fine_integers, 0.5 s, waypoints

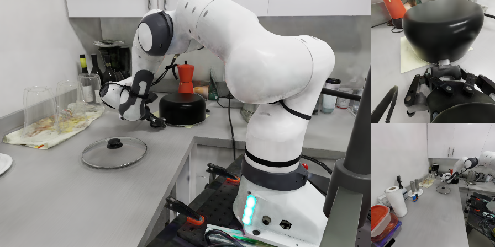R 633 -386 10, -19 -75 -63, -95 30 -6, 84. Camera -123 498 491, 52 -76 -38, -82 -57 0
63287,-38597,1016,13705,-19280,7246,8358

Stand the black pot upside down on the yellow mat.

63195,-38768,1125,13622,-19418,7242,8760
